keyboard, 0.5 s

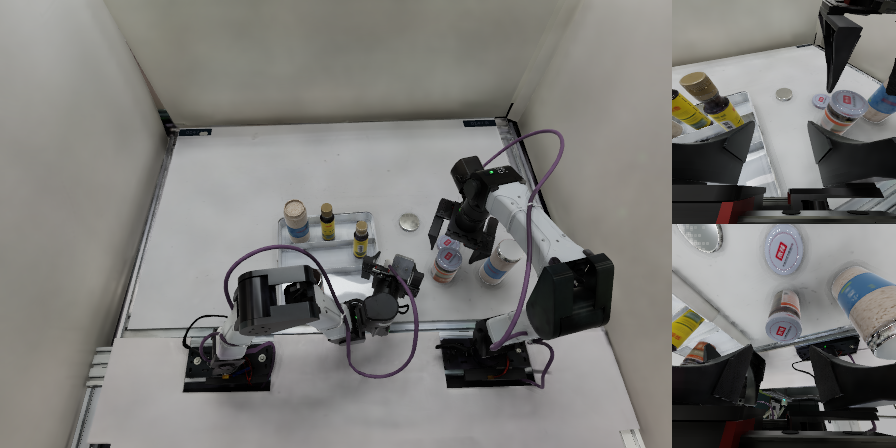R 261 816 407, -2 100 7, 92 5 -38, 86. L 128 845 397, 34 3 94, 94 2 -34, 85. Camera 950, -2 86 51, 100 2 0

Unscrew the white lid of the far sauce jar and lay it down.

R> f18 k2 l1
